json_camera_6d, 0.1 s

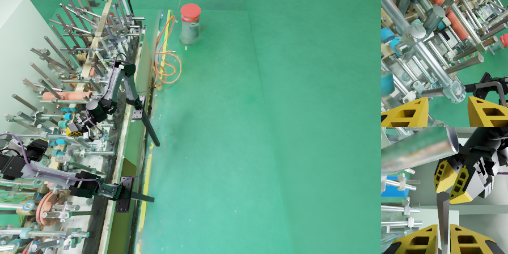R -610 36 885, -74 57 -36, 11 -43 -89, 6. L -712 86 843, -22 -46 86, 60 -76 -25, 31. Camera 2034, 0 -42 -91
{"right": {"position": [-0.610, 0.036, 0.885], "rotation": [0.663, 0.701, -0.262, 0.105, -0.435, -0.894], "gripper": 0.006}, "left": {"position": [-0.712, 0.086, 0.843], "rotation": [-0.767, -0.462, -0.445, 0.601, -0.761, -0.246], "gripper": 0.031}}

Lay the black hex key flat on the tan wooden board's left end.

{"right": {"position": [-0.623, 0.000, 0.860], "rotation": [0.636, 0.695, -0.335, 0.194, -0.564, -0.803], "gripper": 0.000}, "left": {"position": [-0.695, 0.061, 0.825], "rotation": [-0.801, -0.395, -0.450, 0.570, -0.734, -0.369], "gripper": 0.032}}
